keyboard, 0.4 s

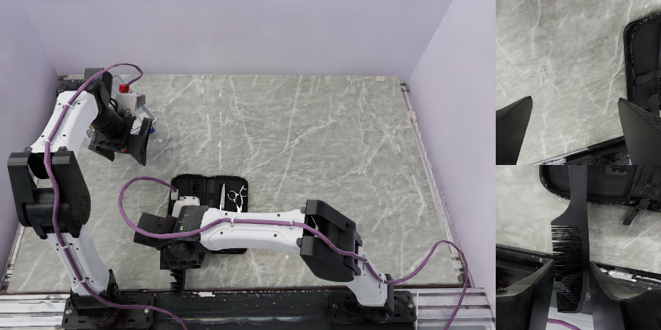R -130 893 262, -21 95 24, 98 19 10, 34. L -276 838 517, 22 96 16, 95 -17 -24, 88. Camera 960, 3 86 51, 100 -4 0

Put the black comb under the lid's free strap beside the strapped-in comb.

R> d1 f1 x34
